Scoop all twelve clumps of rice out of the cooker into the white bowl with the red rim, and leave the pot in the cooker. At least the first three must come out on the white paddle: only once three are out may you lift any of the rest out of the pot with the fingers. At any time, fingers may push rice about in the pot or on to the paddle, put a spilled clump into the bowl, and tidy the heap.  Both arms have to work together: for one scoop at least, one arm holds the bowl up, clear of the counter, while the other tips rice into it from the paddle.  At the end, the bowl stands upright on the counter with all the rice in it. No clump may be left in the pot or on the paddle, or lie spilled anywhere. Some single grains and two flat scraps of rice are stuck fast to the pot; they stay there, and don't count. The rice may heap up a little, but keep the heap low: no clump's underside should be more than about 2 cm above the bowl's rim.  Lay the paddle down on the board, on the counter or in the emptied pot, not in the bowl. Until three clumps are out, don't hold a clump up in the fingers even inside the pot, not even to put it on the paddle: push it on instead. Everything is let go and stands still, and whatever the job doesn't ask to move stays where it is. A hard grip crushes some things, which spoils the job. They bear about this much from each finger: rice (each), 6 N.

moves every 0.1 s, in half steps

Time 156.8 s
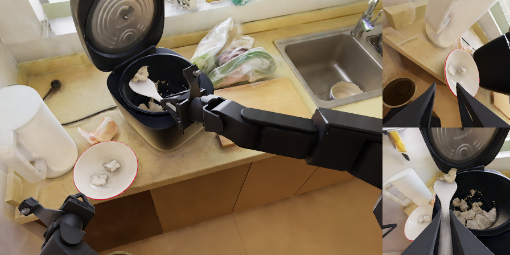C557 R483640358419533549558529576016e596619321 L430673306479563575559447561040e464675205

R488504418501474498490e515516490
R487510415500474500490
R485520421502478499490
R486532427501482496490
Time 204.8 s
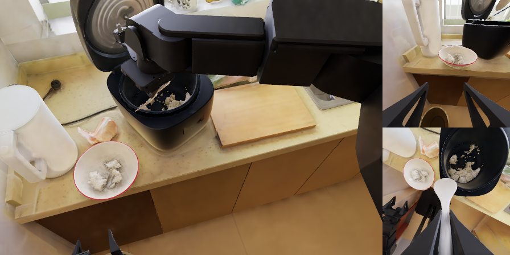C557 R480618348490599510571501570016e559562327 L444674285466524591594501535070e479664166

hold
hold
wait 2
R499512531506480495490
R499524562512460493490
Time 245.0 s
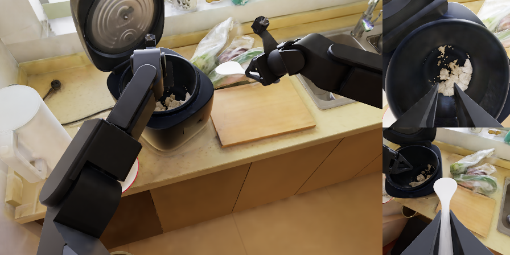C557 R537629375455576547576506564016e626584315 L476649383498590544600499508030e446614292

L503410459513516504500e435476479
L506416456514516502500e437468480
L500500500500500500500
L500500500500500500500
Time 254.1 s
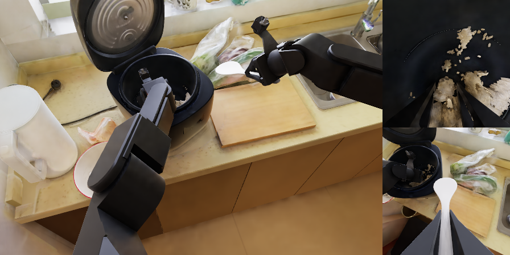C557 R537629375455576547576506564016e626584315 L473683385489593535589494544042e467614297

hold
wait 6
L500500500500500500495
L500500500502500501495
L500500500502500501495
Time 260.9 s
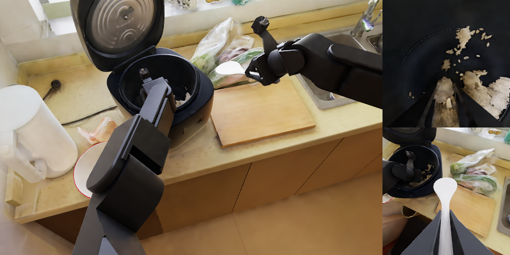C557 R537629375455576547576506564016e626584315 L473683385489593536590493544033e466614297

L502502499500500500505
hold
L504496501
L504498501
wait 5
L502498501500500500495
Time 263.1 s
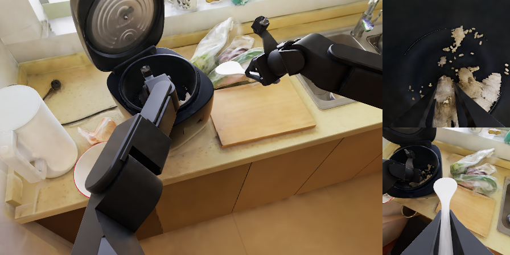C557 R537629375455576547576506564016e626584315 L476679385491594534590493544031e464614297

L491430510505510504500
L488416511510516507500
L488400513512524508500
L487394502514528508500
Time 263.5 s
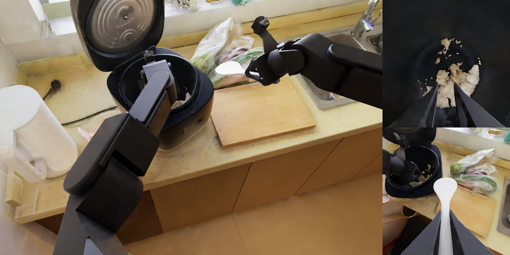C557 R537629375455576547576506564016e626584315 L477664385493592538595494531030e456612295

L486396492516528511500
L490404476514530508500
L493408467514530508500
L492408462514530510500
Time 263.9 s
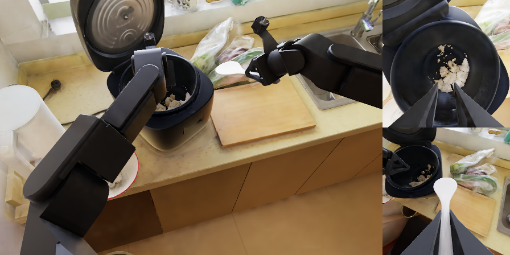C557 R537629375455576547576506564016e626584315 L477646380498589546599497511030e442609292

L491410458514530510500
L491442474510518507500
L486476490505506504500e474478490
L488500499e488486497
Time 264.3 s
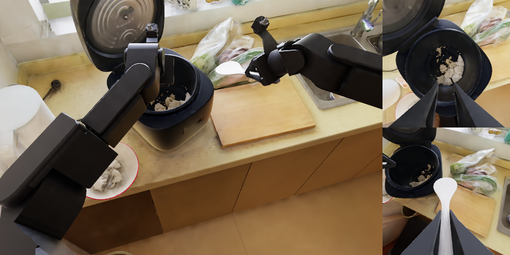C557 R537629375455576547576506564016e626584315 L479637376502587550600499499030e435606289

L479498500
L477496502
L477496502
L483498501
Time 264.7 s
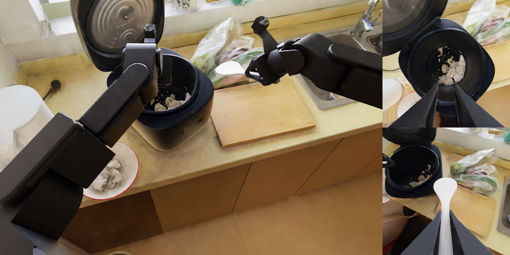C557 R537629375455576547576506564016e626584315 L477637376500587550600500500030e434605289

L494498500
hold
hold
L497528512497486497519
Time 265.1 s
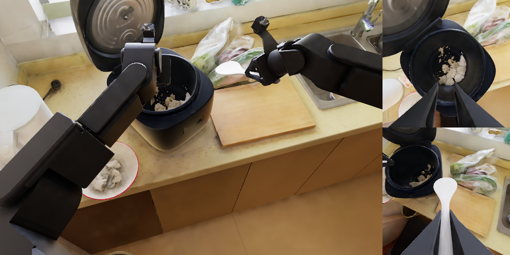C557 R537629375455576547576506564016e626584315 L476637376499586551600500502034e435605289

L494556521493474496519
L501554517491480495512
L516564515489482495500
L510572522490476493500
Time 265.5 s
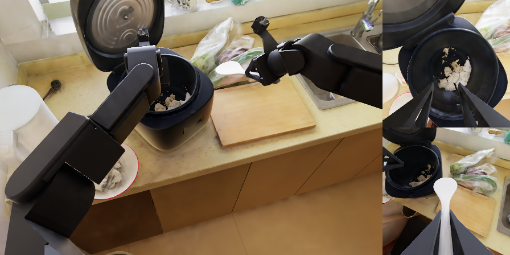C557 R537629375455576547576506564016e626584315 L473645380493588548599498517048e440607291

L510562515489482495500
L509568511490482493500
L503572518492478493500
L510568509490482493500
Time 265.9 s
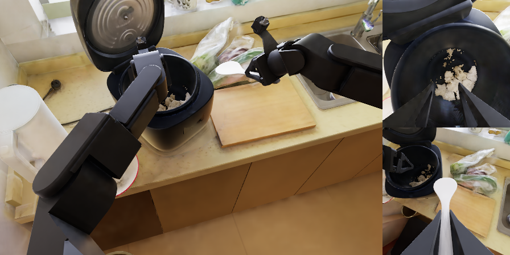C557 R537629375455576547576506564016e626584315 L472655384489589544596497529048e448609294

L516574501490486493500
L510568503492488493500
L509570498489488495500e543510510
L514550496493492496500
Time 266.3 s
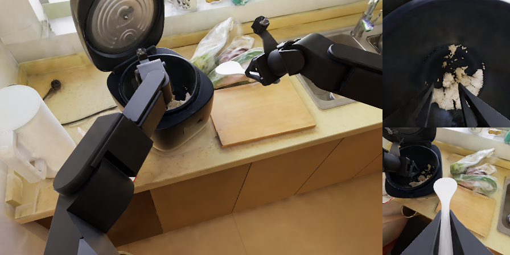C557 R537629375455576547576506564016e626584315 L472665386489591540593495537048e454612296

L511540497494496498500
L515542498
L518544495495496496500
L519540491495496496500
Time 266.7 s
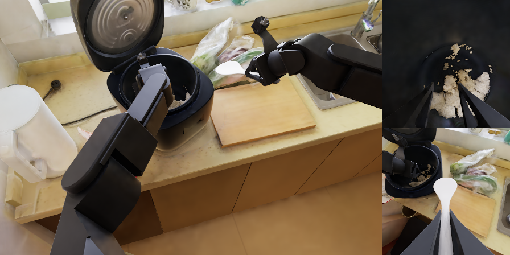C557 R537629375455576547576506564016e626584315 L471669386487591540592497539048e457612296

L519536493495498496500
L518532495495498496500
L521532493495496494500
L521530493495498494500
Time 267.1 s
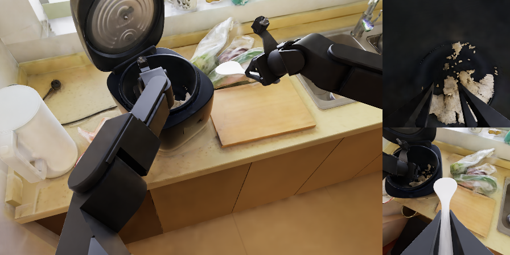C557 R537629375455576547576506564016e626584315 L471673387487591539592496540048e459612297

L519530493495498496500
L519526493495498496500
L521520492495500494500
L521514493
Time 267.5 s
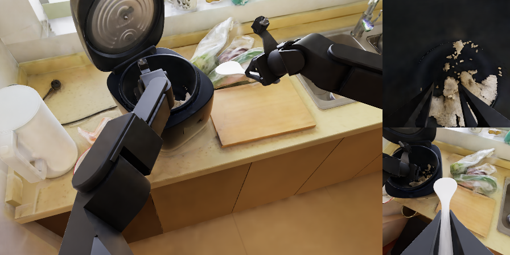C557 R537629375455576547576506564016e626584315 L471674387487592538591497541048e461613297

L519512493
L519512493
L518514495
L516510496
L513506498
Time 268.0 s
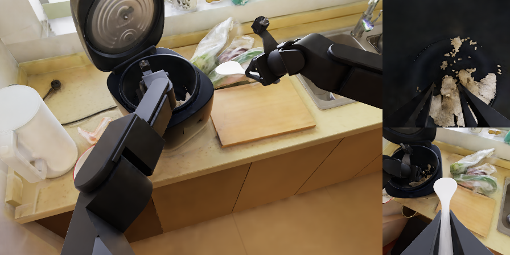C557 R537629375455576547576506564016e626584315 L473675386488592537591495540048e462613297

L505504497
L501504498
hold
hold
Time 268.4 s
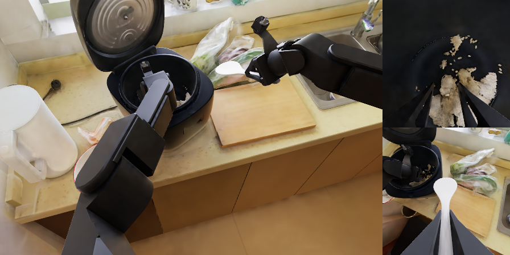C557 R537629375455576547576506564016e626584315 L473676386488592537591495541048e462613297

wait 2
L502504501
L502510501
L500512500
L501514498
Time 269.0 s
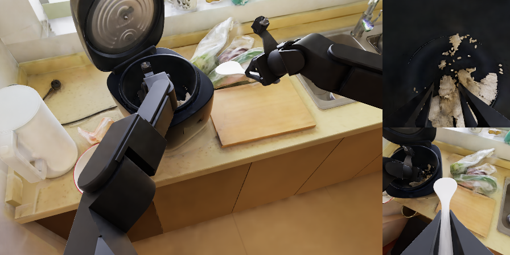C557 R537629375455576547576506564016e626584315 L474677386489592537591495540048e463613297

L501516496
L501514496
L501514496
L499514498
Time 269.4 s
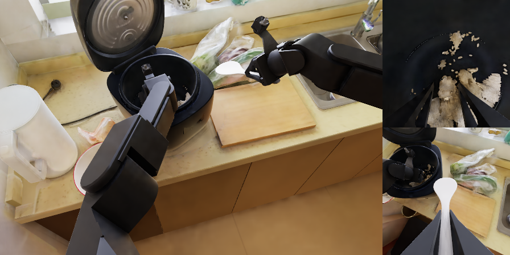C557 R537629375455576547576506564016e626584315 L474679386488592537591495540048e464614297

L499516498
L497516497
L497514497
L498512499
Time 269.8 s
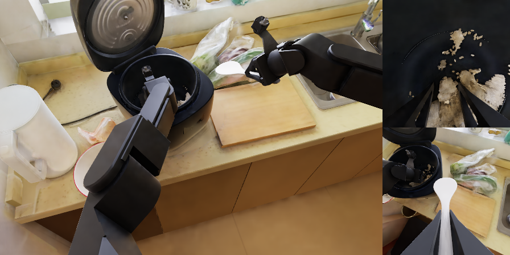C557 R537629375455576547576506564016e626584315 L474681386489592537591495540048e465614297

L499510498
L499506498
hold
hold
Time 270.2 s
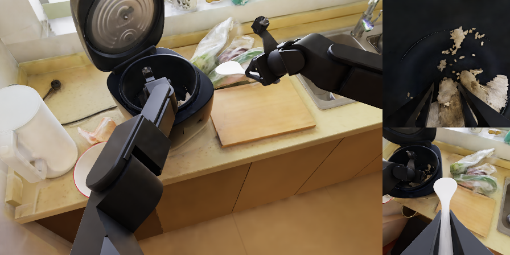C557 R537629375455576547576506564016e626584315 L474682386489592537591495540048e466614297

hold
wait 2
L496500499499498502495
L496498499499500502495
L496498499500500500495
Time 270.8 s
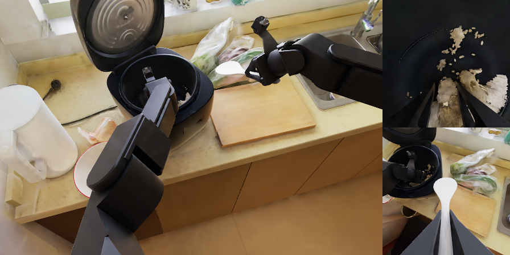C557 R537629375455576547576506564016e626584315 L474682386488592537591495541044e467614297

L494498500500500500495
L494498500502500501495
L494498500501500502495
L496500501500500500495
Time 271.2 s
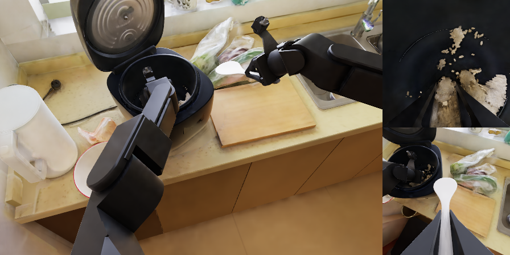C557 R537629375455576547576506564016e626584315 L475682386489592537591495541036e467614297

L496500501
L494500500
L494500500
L494500500
L494500500
L494500500
L496500501
L496500499
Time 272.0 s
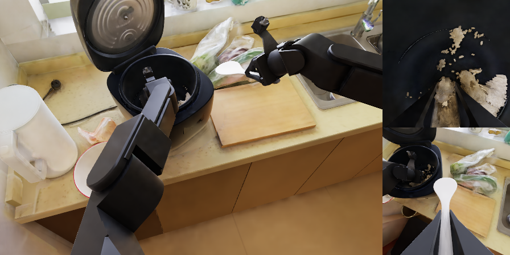C557 R537629375455576547576506564016e626584315 L474682386489592537591495541034e467614298

hold
hold
hold
L502498501502502501505
L502498501502502501505
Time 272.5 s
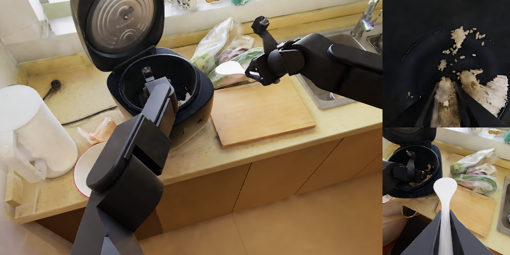C557 R537629375455576547576506564016e626584315 L474682386488592537591495541037e466614297

hold
hold
hold
hold
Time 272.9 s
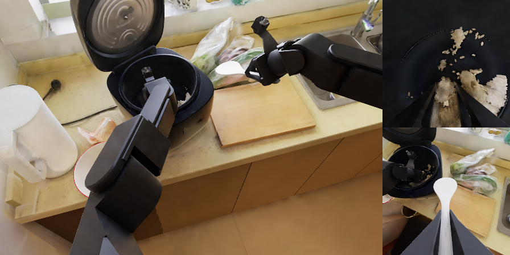C557 R537629375455576547576506564016e626584315 L474682386489592537591495541038e466614297

hold
hold
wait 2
L500502500500500500495
L500500500500500500495
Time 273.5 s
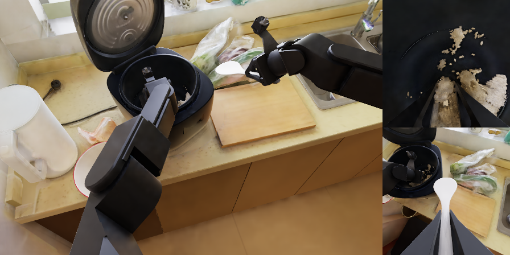C557 R537629375455576547576506564016e626584315 L474682386489592537591495540035e466614297

L498502499500498500495
hold
hold
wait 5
L500500500498500501506
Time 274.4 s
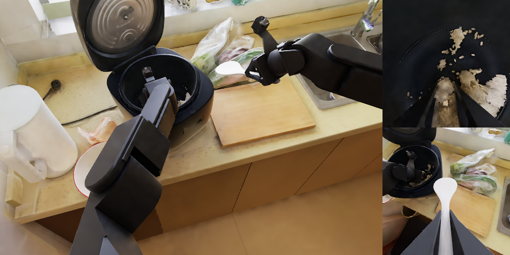C557 R537629375455576547576506564016e626584315 L474682386489592538591495540033e466614297

L498500499498500501506
hold
L506496502
L508496502
L508496502
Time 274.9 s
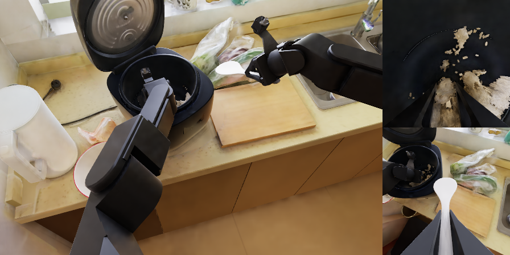C557 R537629375455576547576506564016e626584315 L473683386488592537591496541037e466614297

L508496502
L506496502
L506498502
L506498502
L506498502
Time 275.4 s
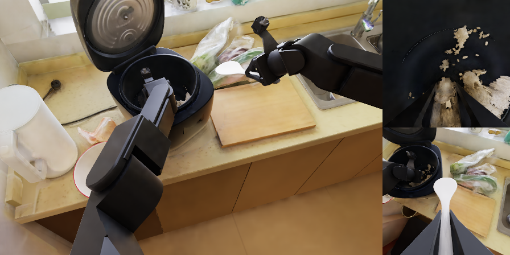C557 R537629375455576547576506564016e626584315 L473683386488592536591496542037e466614297

L504498501
L504500501
L504498501
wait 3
L502500501500500500495
L502500501500500500495
L500500500500500500495
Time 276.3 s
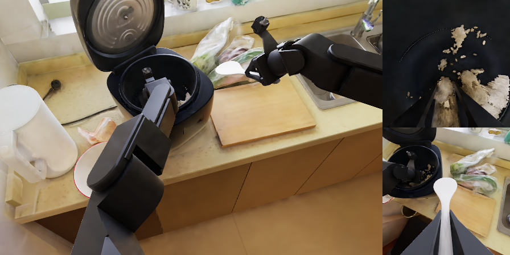C557 R537629375455576547576506564016e626584315 L474683386488592536591495541032e467614298

hold
hold
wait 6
L498500499500500500505
L498500499500500500505
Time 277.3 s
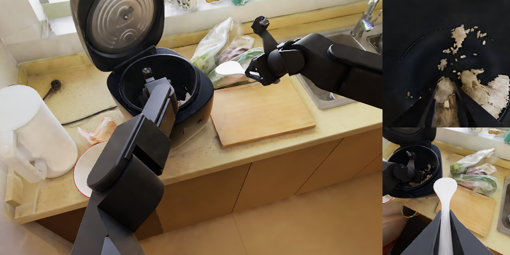C557 R537629375455576547576506564016e626584315 L474682386488592536591495541032e467614298

hold
L496498501
hold
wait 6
L498500499502500501495
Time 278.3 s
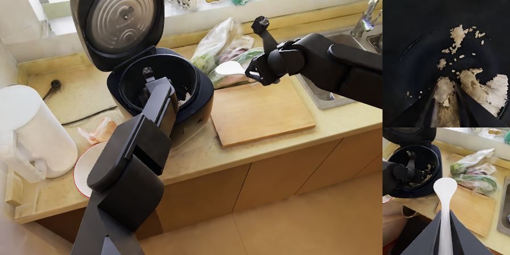C557 R537629375455576547576506564016e626584315 L475682386488592537591495541034e467614298

L498502499500500500495
L498504499500500500495
L492506498
L495506496
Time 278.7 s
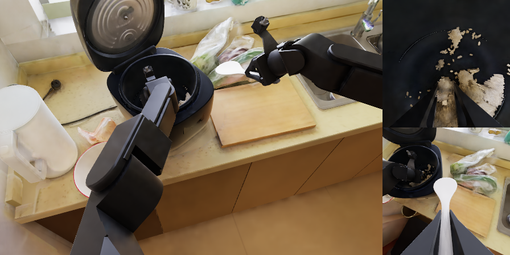C557 R537629375455576547576506564016e626584315 L475681386489592537591495540029e466614297

L497504497
L499504498
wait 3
L501502498500500500505
L501502498500500500506
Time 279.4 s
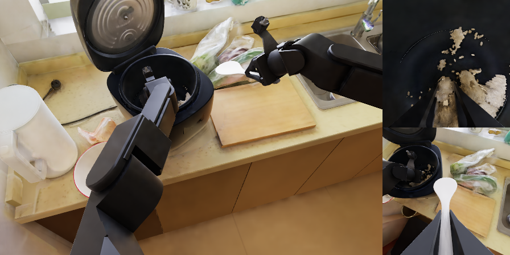C557 R537629375455576547576506564016e626584315 L474682386488592537591495541031e466614297

hold
hold
hold
hold
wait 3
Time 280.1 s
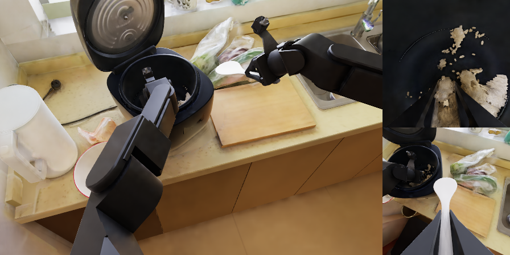C557 R537629375455576547576506564016e626584315 L474682386489592537591495541034e466614297

hold
L499500502500500500495
L499500502500500500495
L500498500500500500495
hold
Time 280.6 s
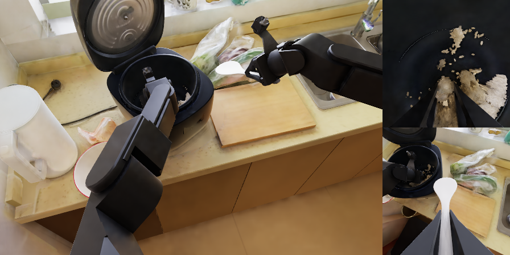C557 R537629375455576547576506564016e626584315 L474682386489592537591495541028e466614297

hold
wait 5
L498500499500500500505
L498500501500500500505
hold
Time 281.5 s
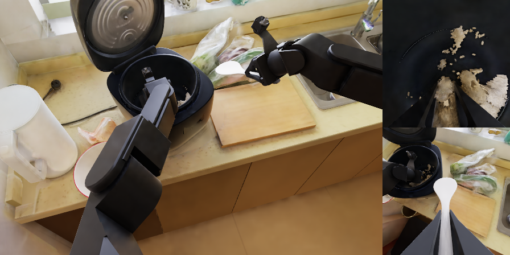C557 R537629375455576547576506564016e626584315 L474682386489592537591495540031e466614297

hold
hold
hold
hold
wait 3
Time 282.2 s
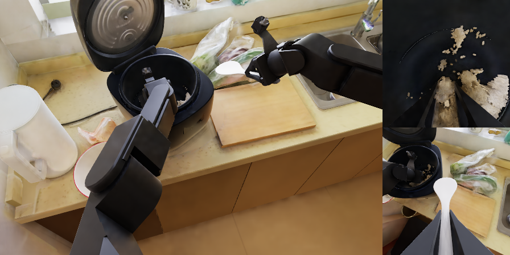C557 R537629375455576547576506564016e626584315 L474682386489592537591495540032e466614297

hold
L502500499500500500495
L502500499500500500495
L504498501500500500495
L506496502
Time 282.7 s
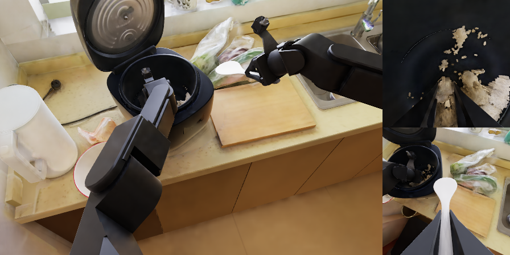C557 R537629375455576547576506564016e626584315 L473682386488592537591495541028e466614297

hold
L504500499
L504500501
L504498501
hold
L504500499
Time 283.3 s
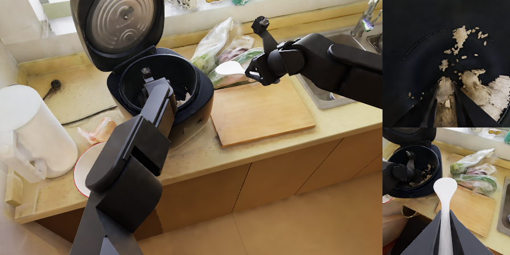C557 R537629375455576547576506564016e626584315 L473683386488592537591495541028e466614297

L504500501
L506498502
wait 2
L504498501
L504500501
hold
L502494501
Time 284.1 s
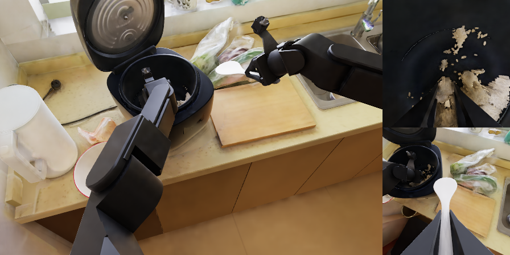C557 R537629375455576547576506564016e626584315 L474682386488592537591495541028e466614297

L502492501
L500486500
L499480502
L496474505
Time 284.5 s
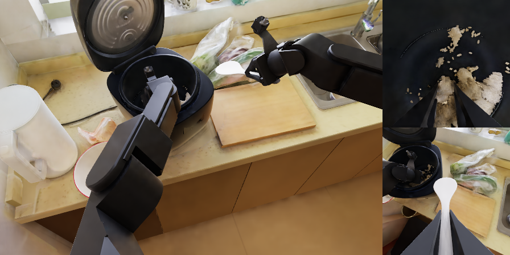C557 R537629375455576547576506564016e626584315 L476680385489593536591495541028e466614297

L486474504
L484482504
L482486503
L480490503
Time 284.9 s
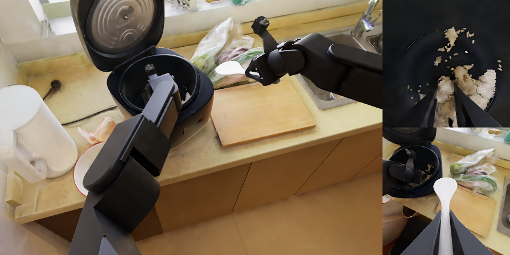C557 R537629375455576547576506564016e626584315 L477678385490593536591494541028e465614297

L478494504
L476496503
L477496502
L477496502
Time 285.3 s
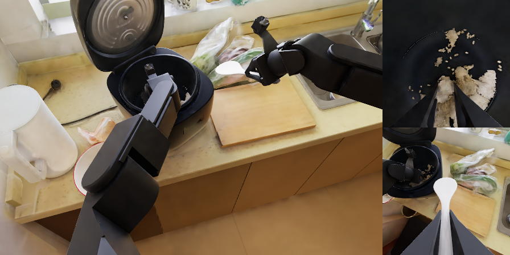C557 R537629375455576547576506564016e626584315 L476678385489593536591495541028e464614297

L483496501
L493496502
L501496502
hold
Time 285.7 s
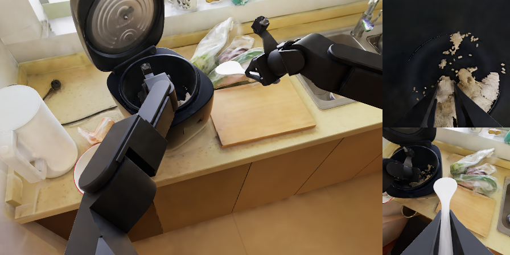C557 R537629375455576547576506564016e626584315 L474678385489593536591495541028e463614297

hold
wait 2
L503468503502508501500
L505436506506514502500
L499414510510520503500
